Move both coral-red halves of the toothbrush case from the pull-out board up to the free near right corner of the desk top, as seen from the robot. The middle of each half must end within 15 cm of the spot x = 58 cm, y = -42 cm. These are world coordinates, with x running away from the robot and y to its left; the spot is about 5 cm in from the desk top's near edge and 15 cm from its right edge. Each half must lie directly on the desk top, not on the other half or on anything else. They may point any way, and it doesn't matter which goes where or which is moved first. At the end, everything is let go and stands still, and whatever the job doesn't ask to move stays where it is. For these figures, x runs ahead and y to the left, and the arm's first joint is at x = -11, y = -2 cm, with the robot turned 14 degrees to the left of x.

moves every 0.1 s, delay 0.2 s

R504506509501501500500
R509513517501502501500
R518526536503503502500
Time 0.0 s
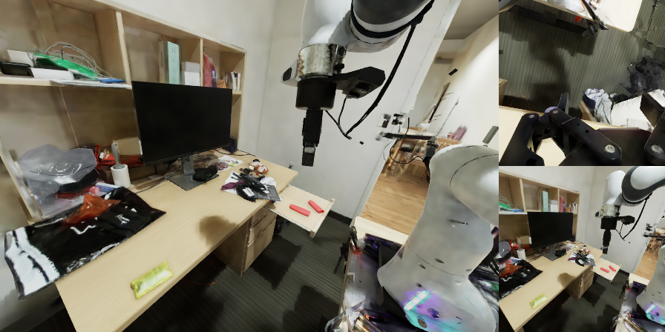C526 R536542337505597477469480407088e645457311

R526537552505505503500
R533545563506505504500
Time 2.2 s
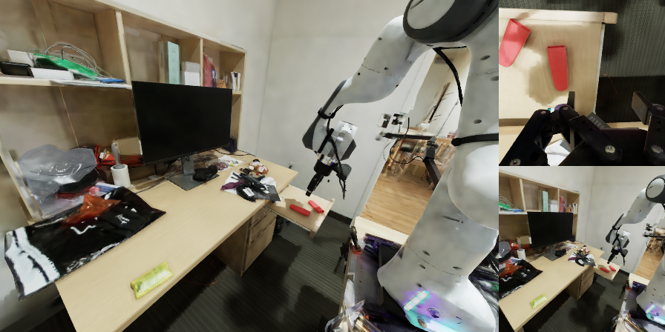C526 R586618431485599508441497419072e595464358

R501559534
R497537524
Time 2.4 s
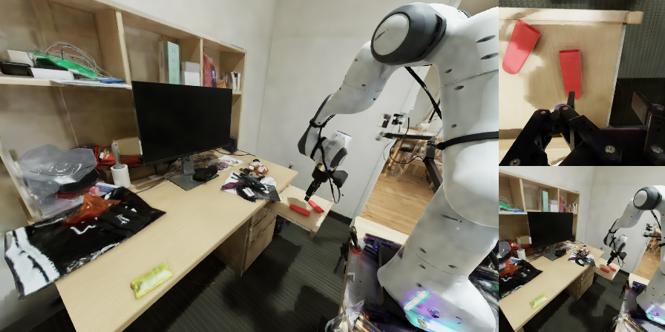C526 R589629437486599508440498420072e591472368

R496518518503499500500
R496505515503499501500
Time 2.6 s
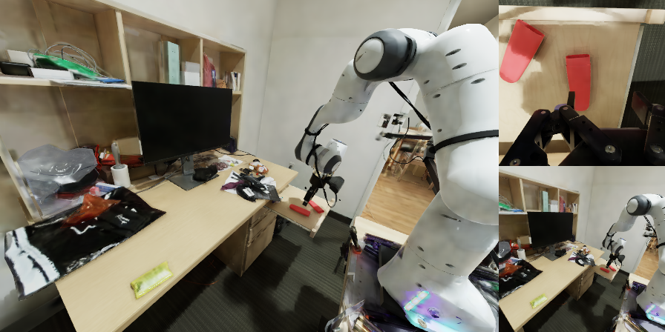C526 R590638441486599507440498420072e589480376

R497498512503499501500
R499496510503499501500
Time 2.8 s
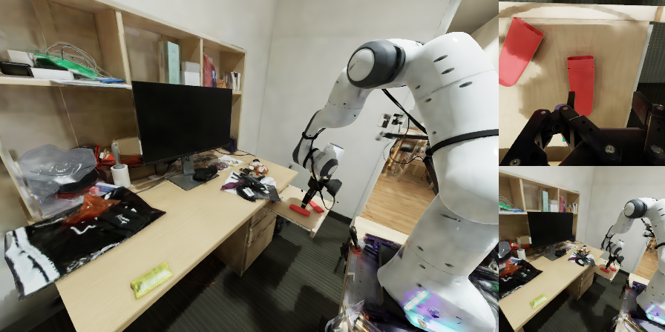C526 R589642442487599507441498419072e588483378

R499496509503500501500
R500497507
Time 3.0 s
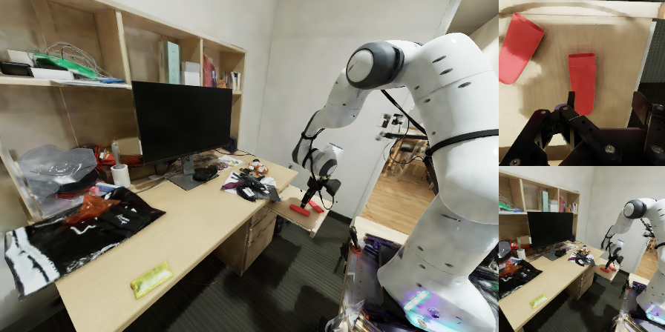C526 R589642443487599508441498419072e588483379

R500498504
R500498501
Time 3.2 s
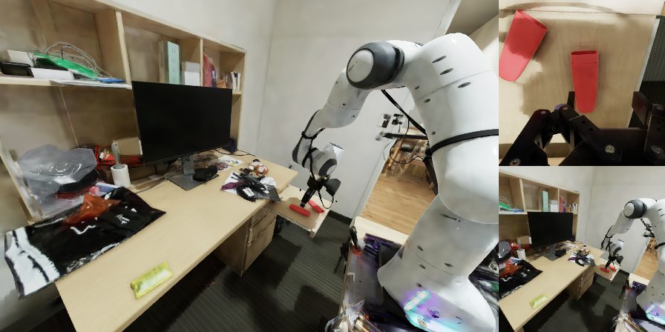C526 R588641444486599509441499419072e588483379

hold
hold
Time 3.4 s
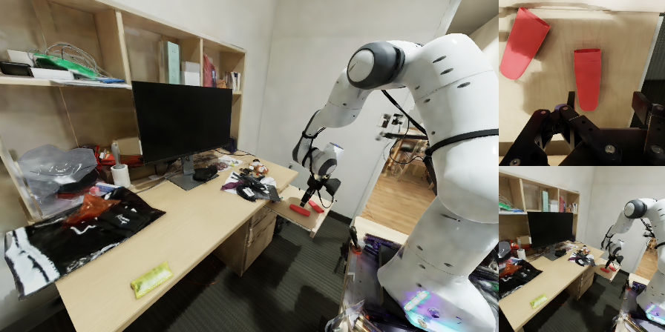C526 R589641445486598510441500419072e589483379

hold
hold
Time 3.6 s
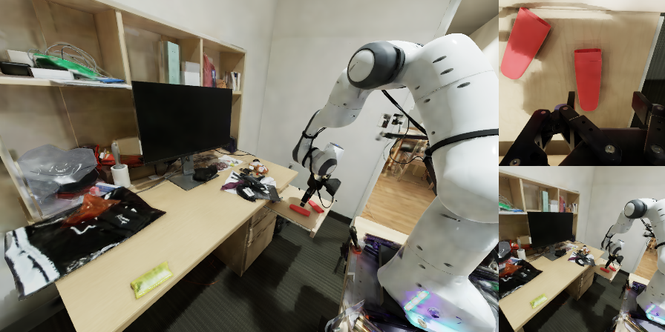C526 R589641445486598510441500419072e589483379

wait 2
R502505505500498500500
R504512511500497500500
R503523514500496500500
R502534515499495500500
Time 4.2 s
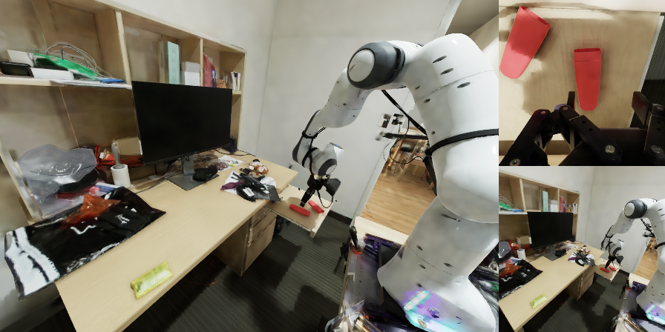C526 R589641445486598510442500419072e589484380

R500541512499496500500
R498544510
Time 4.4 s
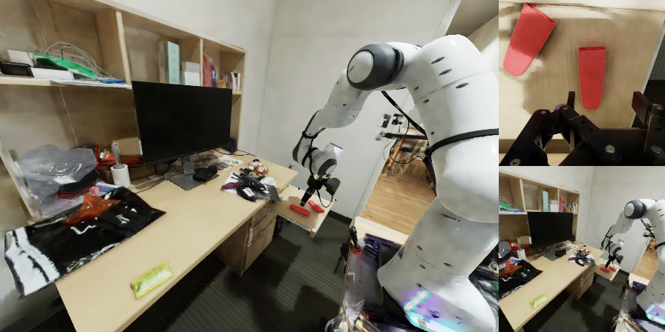C526 R589642447486598511443501418072e589485381

R497540508
R497535508
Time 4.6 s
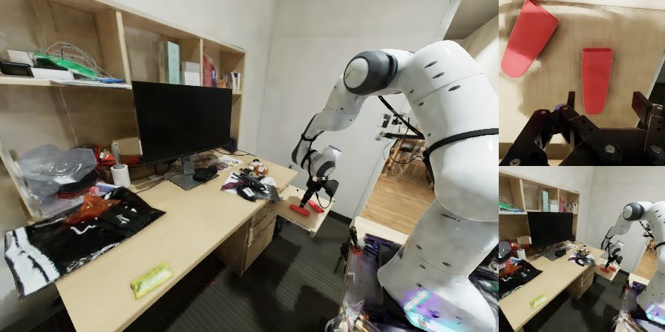C526 R589646448485598510445500417072e589488383

R498528507
R499522507
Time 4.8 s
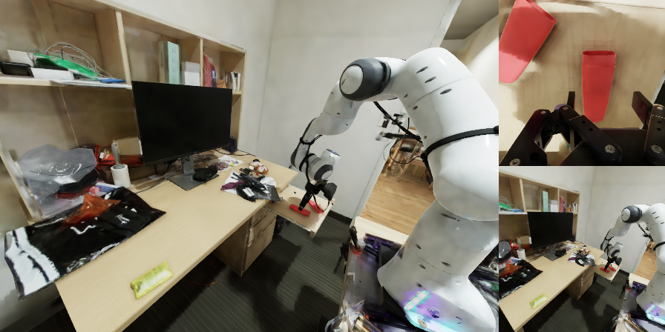C526 R588651448485598509445499416072e589492386

R500516506
R501512505
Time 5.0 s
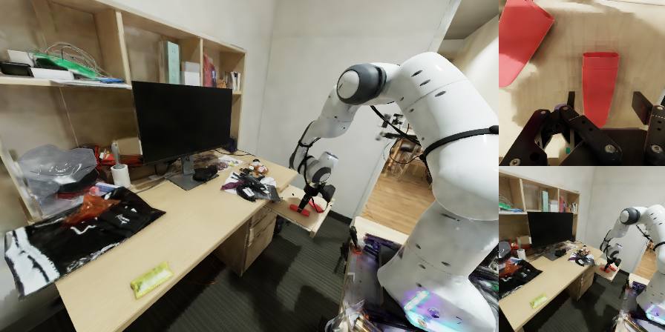C526 R588654449485598509445499416072e589495387

R501510504500500499460
R501509503500500499460
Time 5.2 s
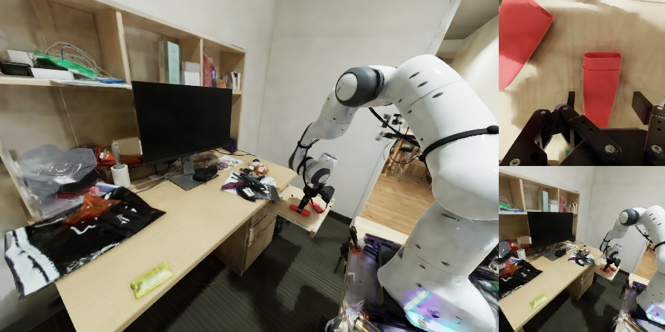C526 R588656449485598509445500416072e589496388

R501508503500500499460
R501508502500500499460
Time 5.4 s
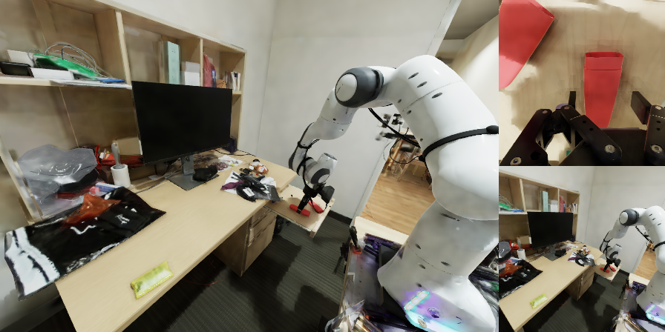C526 R588656449485598509445500416065e589496388

R501508502500500499460
R501506501500500500460
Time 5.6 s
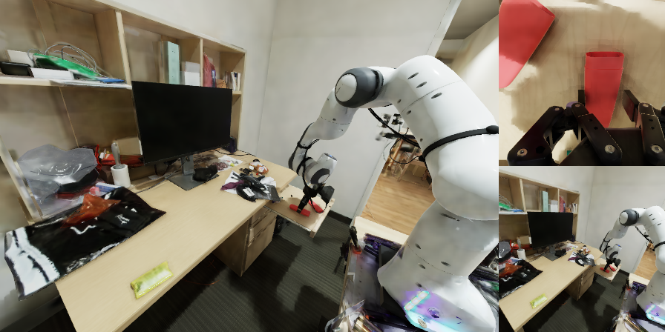C526 R588656450485598510445500416046e588496388

R501495501499500500461
R501483500499500500461
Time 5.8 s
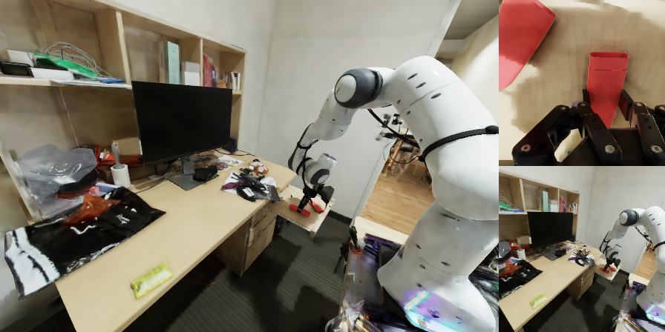C526 R588656450485598510445500416040e588497388

R501458500499503500461
R501434499499507500490
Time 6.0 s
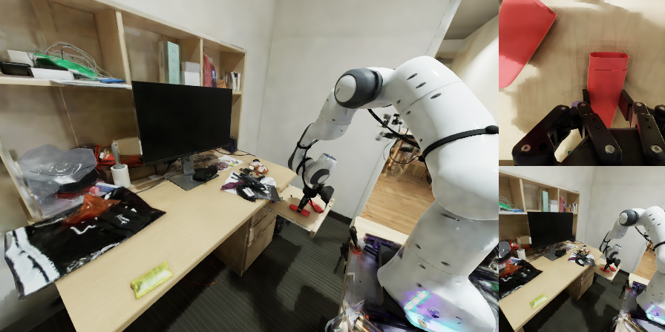C526 R588656450485598510446500416040e588497388

R494411503499513501490
R487397502498519502490
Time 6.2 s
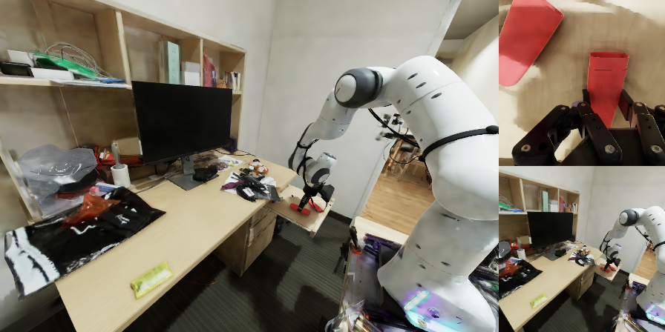C526 R589654452487599511445502417040e588495387

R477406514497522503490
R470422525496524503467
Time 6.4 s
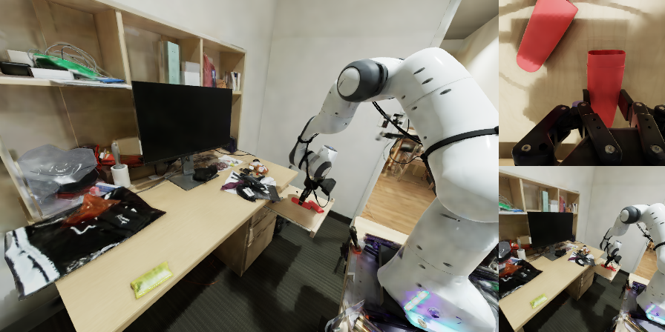C526 R589644457489598513440504420036e587490383

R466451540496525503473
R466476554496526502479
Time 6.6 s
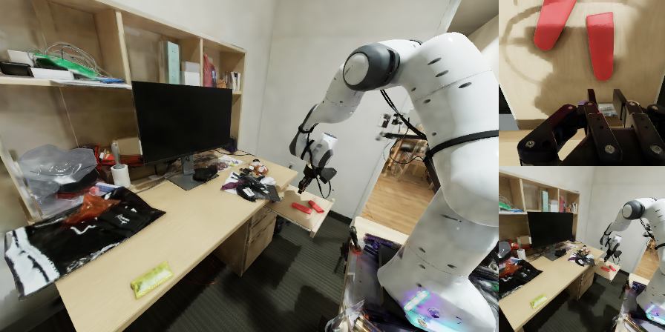C526 R585630462489598515432504427024e585483377

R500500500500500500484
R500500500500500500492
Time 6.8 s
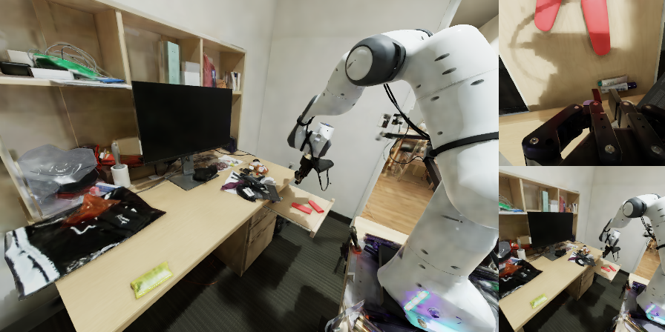C526 R580621469488598517424502436012e583481373

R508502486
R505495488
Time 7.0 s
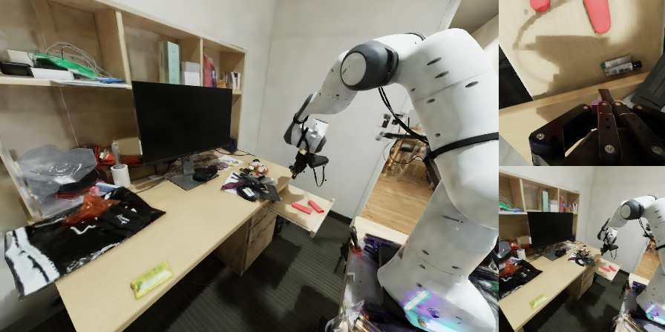C526 R577620474488598518421501439000e582483374

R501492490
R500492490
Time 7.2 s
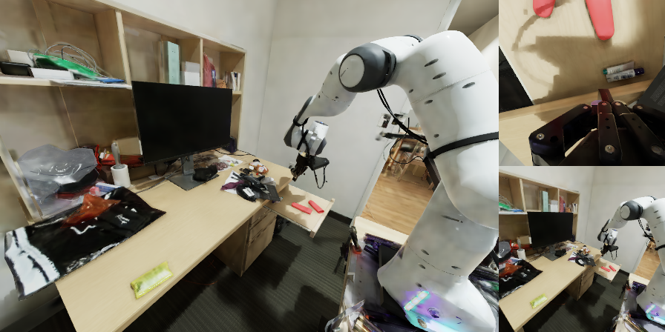C526 R578622473489598517421502438000e581483375

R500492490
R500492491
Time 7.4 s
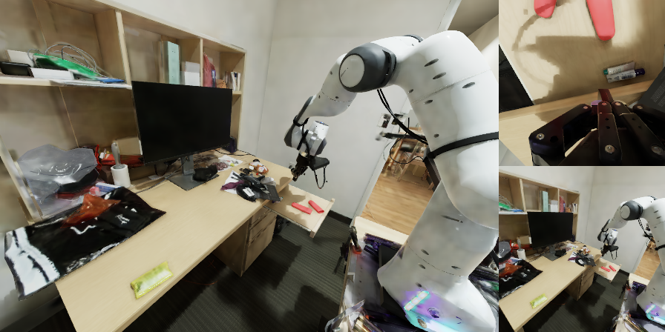C526 R578622473489598517422503438000e582483375

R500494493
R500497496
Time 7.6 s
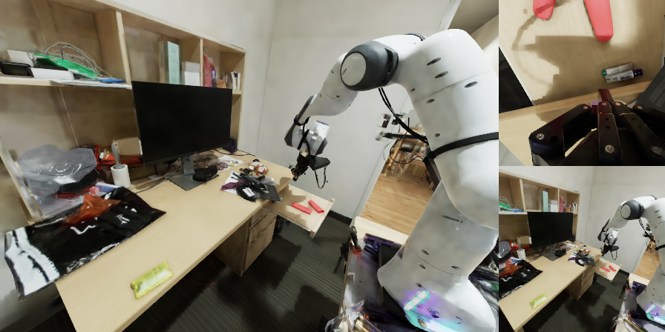C526 R578621472489598517422502438000e582482374

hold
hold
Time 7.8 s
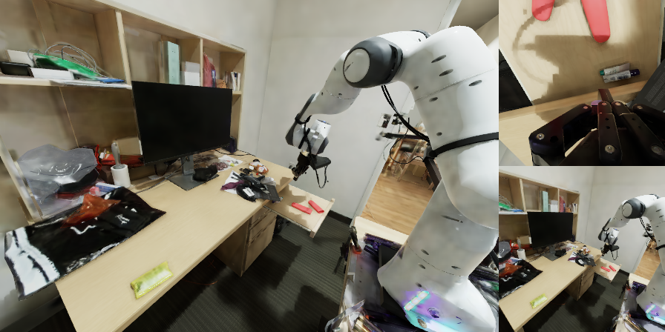C526 R578620471488598517422501438000e583481373

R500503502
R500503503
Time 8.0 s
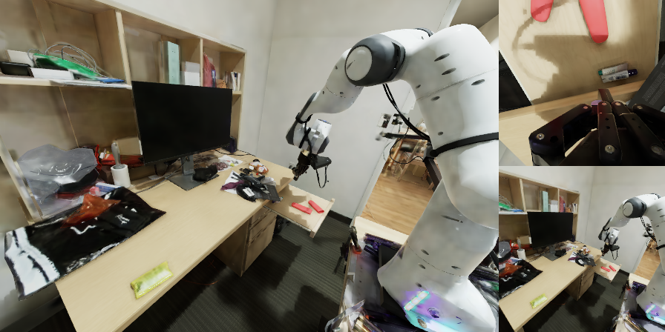C526 R578619470488598517422501438000e583480373

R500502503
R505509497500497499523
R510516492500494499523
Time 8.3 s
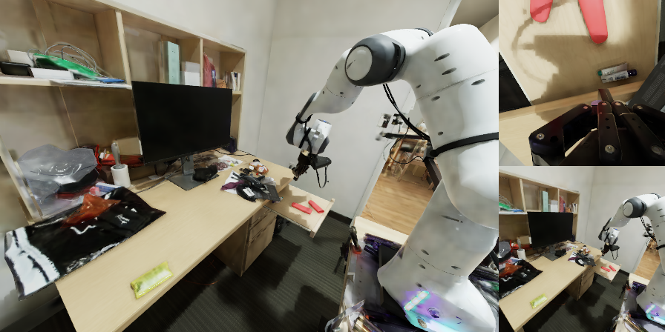C526 R578619470487598517422501438000e583480373

R521530481499488499540
R531541471498484498540
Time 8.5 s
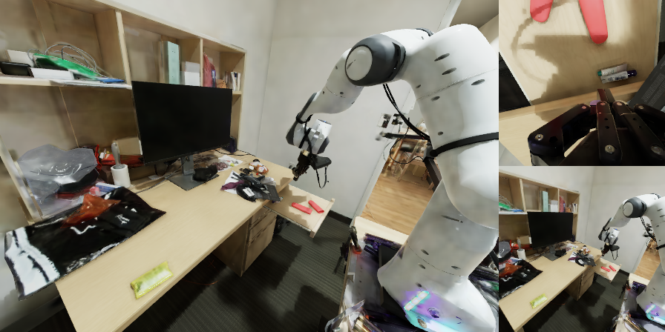C526 R578620470487598517423501437007e584480373

R537549466498481498540
R539552463498479497540
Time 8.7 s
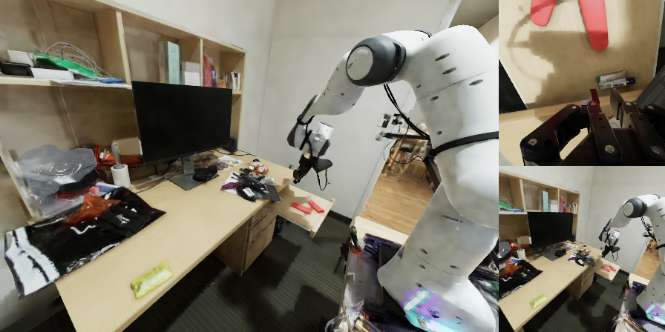C526 R581623467486598515427500432025e585480375

R531543470498482498534
R524534477499485498525
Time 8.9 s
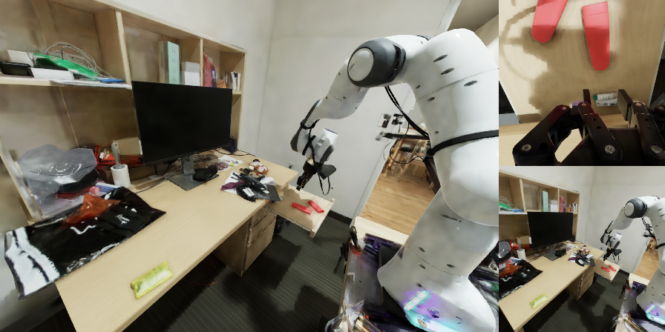C526 R586630461486598513434500425043e588482378

R512520488500491499516
R504511496500495499507
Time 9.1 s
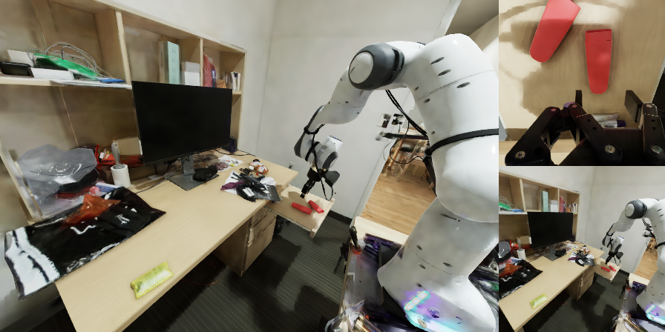C526 R592637456485598510441500419061e592484381

R500505500
R499503501
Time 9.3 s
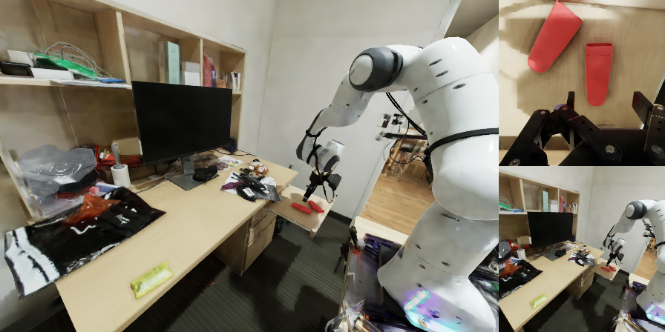C526 R594640454485598509445499417073e593485382

R500503501
R500503501
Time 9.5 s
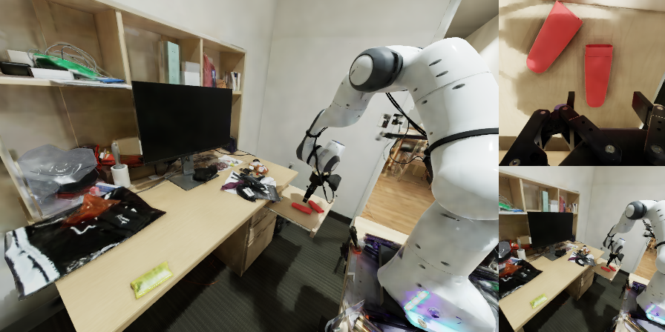C526 R594640454485598509446499416072e593485383

R501503502
R501503501
R500503502
R500502502
R500501502
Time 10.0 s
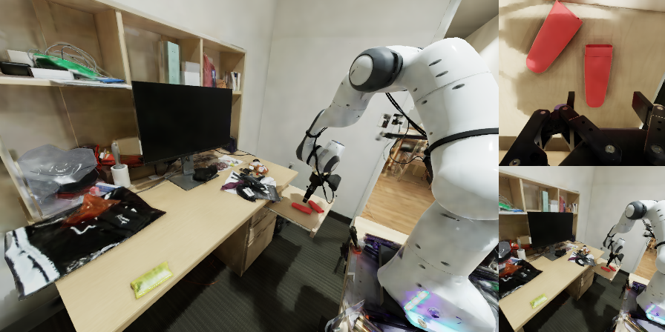C526 R594640453485598509446500416072e593485383

R500501502
R501500502
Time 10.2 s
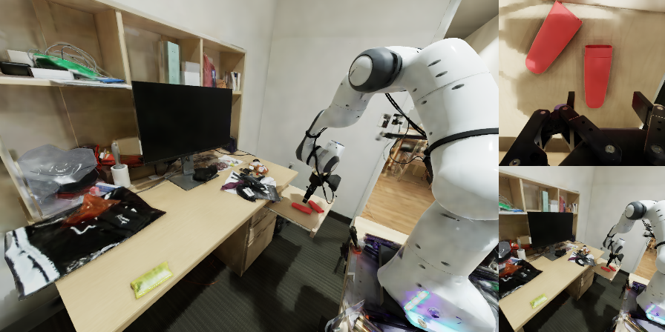C526 R594641453485599509446500416072e593485383

R501500502
hold
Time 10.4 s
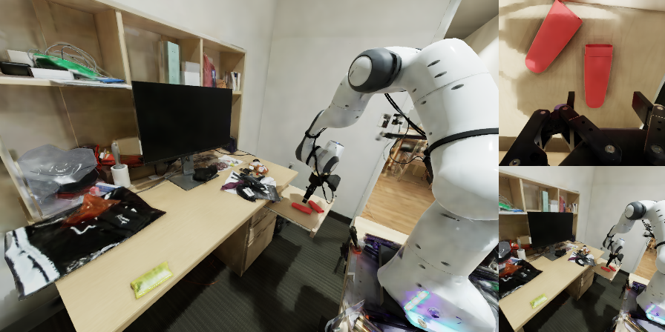C526 R593641454486599509446500416072e593485383

hold
hold
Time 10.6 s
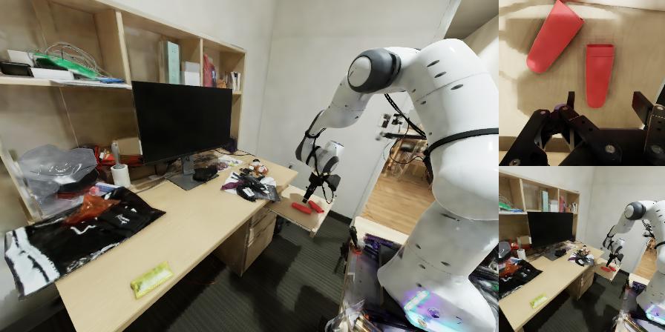C526 R594641454486599509446500416072e593486383

hold
hold
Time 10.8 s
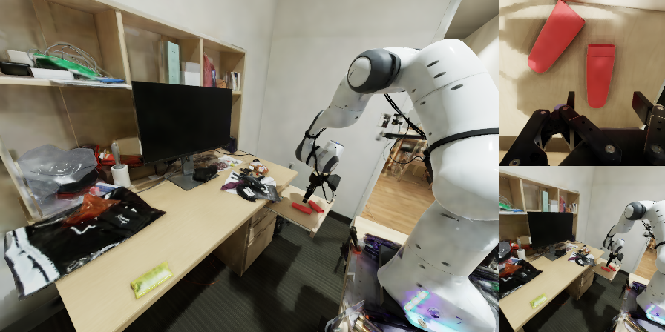C526 R594641454486599509446500416072e593486383

R499511499
R498523500
R496536501
R494546504
R495544506
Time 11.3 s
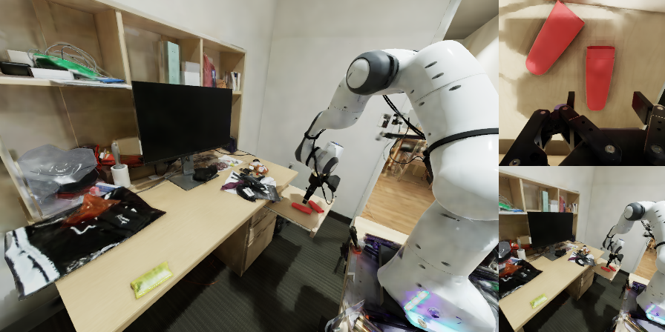C526 R594643454486599509446500416072e592488384

R497538507
R498526508
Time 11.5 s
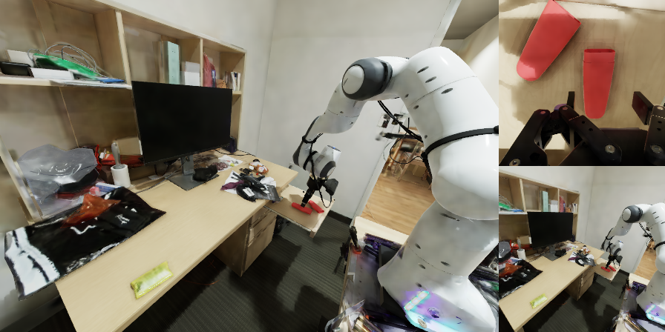C526 R593649453487599508446499416072e591492387

R498516508502500502500
R498508508503500502500
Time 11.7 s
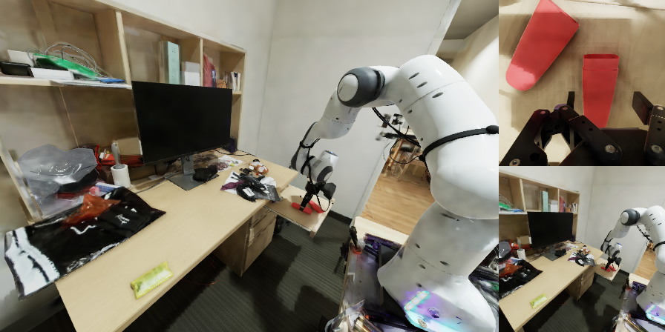C526 R592655453488599507446499416072e591496389

R498503506503500502500
R498500505502500502460
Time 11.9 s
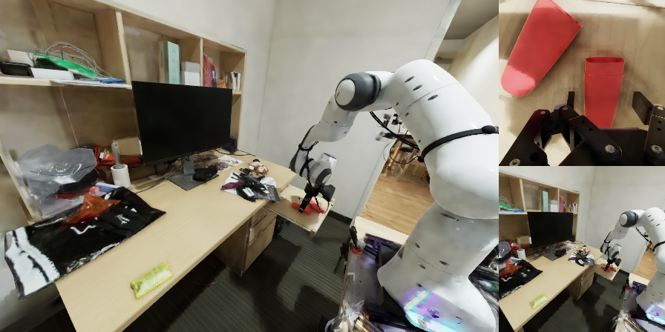C526 R592658454488599507446500416072e591499391

R498500503502500502460
R498499503501500502460
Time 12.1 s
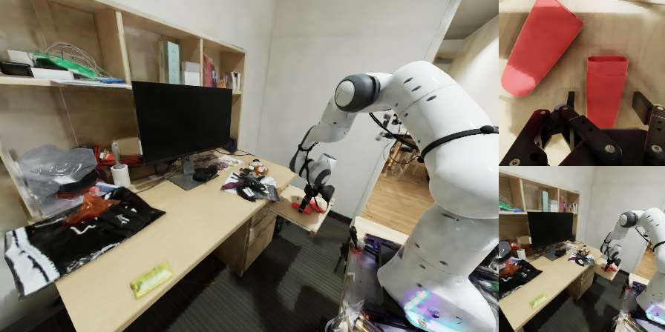C526 R592659454488599508446500416071e591500391

R499500502501500502460
R500500501501500502460
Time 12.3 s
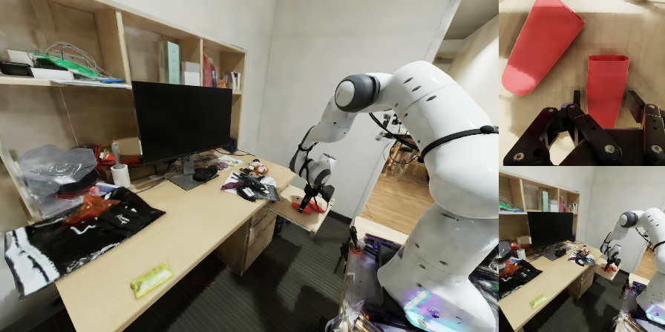C526 R592658455487599508446500416056e591500391

R501501500501500501460
R501491499500500500461
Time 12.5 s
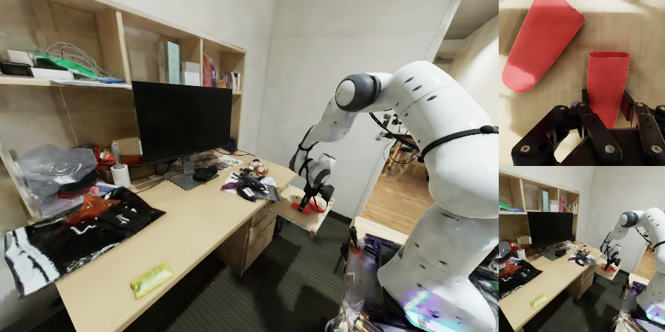C526 R591658455486599509446500416041e592500391

R501480499500500500461
R498456504500504499461
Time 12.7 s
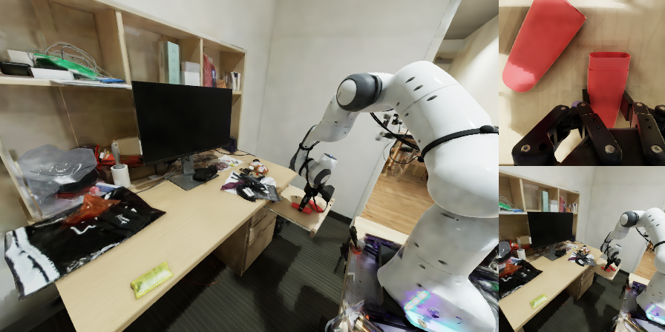C526 R591658455486598510446500416040e593499392

R495434508500509500490
R485420518499516500490
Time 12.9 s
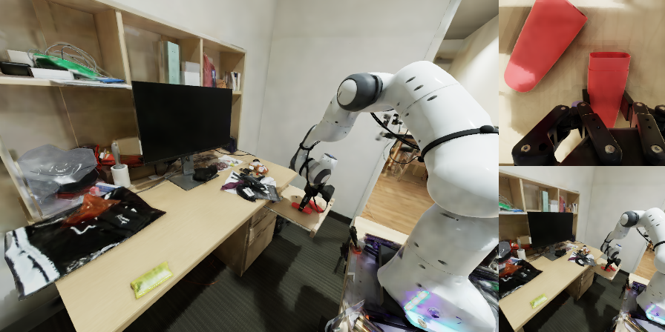C526 R592657456486598510445501416040e593499391

R474414524497522501490
R464428535496526501490
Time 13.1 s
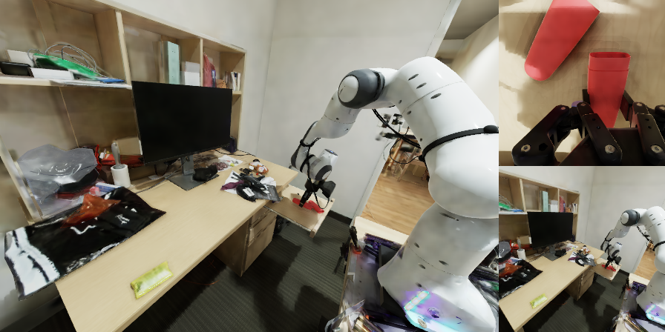C526 R592650461487598513442503419040e592495389

R460445544496529501490
R457469555496530500490
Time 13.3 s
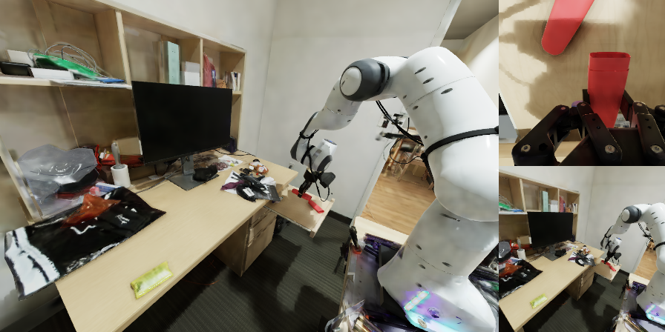C526 R589638467487598515434503425040e589490384

R459487564496530499490
R460501572496530498490
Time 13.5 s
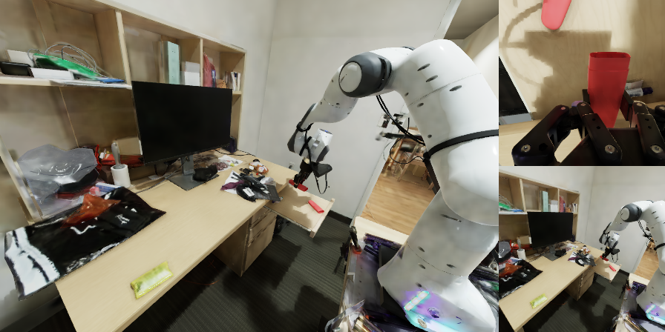C526 R582629474488598516424501435040e585488381

R461509577497530497490
R461514577497527496490
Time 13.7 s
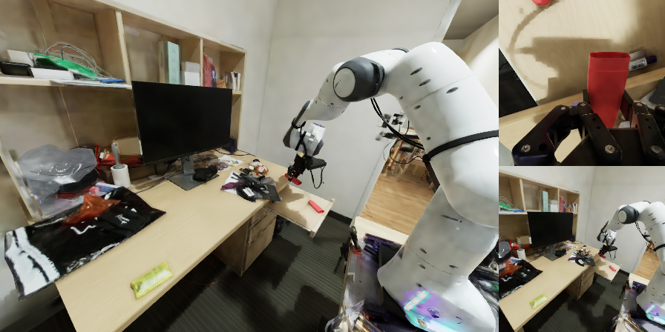C526 R576625483488598517415498447040e581491381

R461517576498525495490
R468520561498517495490
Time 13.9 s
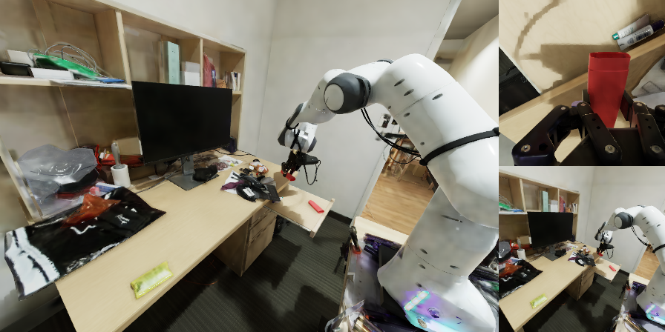C526 R570626494489598517408497460040e578499384

R475522547498510495490
R486518529498505496490
